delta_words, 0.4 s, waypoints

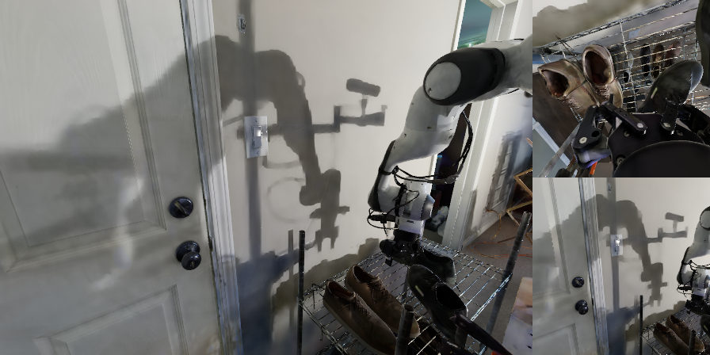R 493 554 686, -9 99 -4, 96 10 25, 87. Camera 476, -1 27 96, 100 4 0

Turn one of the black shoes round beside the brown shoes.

R right 129 down 14 near 43 tipaway 1 cw 26 tipright 6 open 1
